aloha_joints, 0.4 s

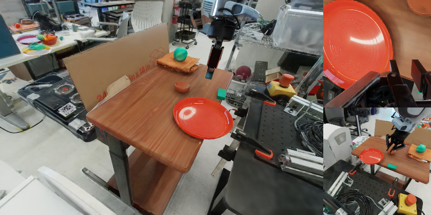R joints 20 22 -26 -128 41 131 127, 502 9 95, -8 36 -93, 25 -89 -37, 22. Camera 381 510 347, 39 -66 -64, -83 -56 6
[0.344, 0.379, -0.455, -2.235, 0.719, 2.294, 2.212, 0.25]

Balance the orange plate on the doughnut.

[0.345, 0.350, -0.465, -2.263, 0.702, 2.270, 2.224, 0.25]
